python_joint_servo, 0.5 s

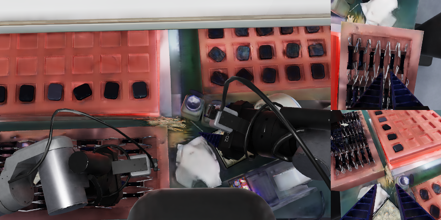R joints -11 -52 15 -134 -71 65 -117, 296 -82 133, 24 70 -67, 95 -31 1, 39. L joints -22 51 -36 -145 54 93 98, 186 108 76, 1 -32 -95, -99 -14 4, 16. Camera 142 9 1062, 20 0 -98, -2 -100 0
right.servo_j([-0.187, -0.916, 0.265, -2.338, -1.241, 1.133, -2.044])
right.gripper.move(0.039)
left.servo_j([-0.378, 0.897, -0.636, -2.533, 0.949, 1.622, 1.711])
left.gripper.move(0.016)

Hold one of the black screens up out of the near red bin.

right.servo_j([-0.254, -0.884, 0.344, -2.325, -1.237, 1.168, -2.073])
right.gripper.move(0.038)
left.servo_j([-0.489, 0.876, -0.794, -2.504, 0.959, 1.628, 1.689])
